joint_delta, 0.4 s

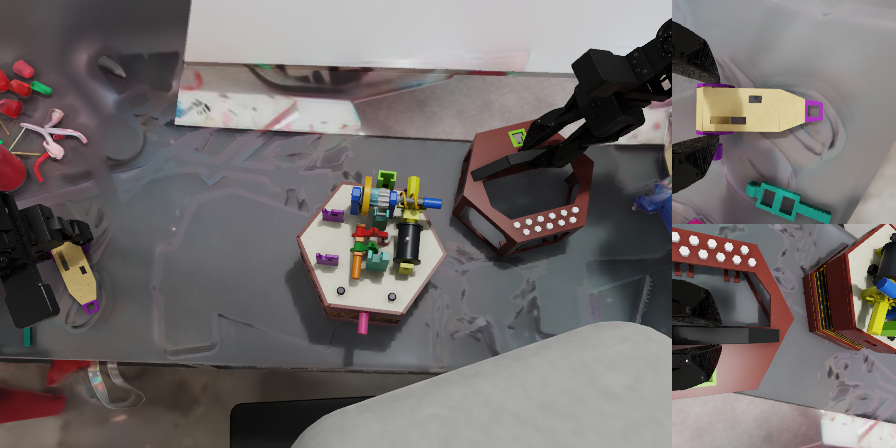R joints -73 -41 98 -46 -29 -20 69, 507 -260 123, -10 49 -87, 98 21 0, 18. L joints -68 65 -99 -70 -53 -37 -29, 420 478 36, 15 6 -99, -36 93 0, 52. Camera 151 56 914, 31 -2 -95, -5 -100 0

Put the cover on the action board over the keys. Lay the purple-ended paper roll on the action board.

R501501500504500499500482 L490514505476517492472458
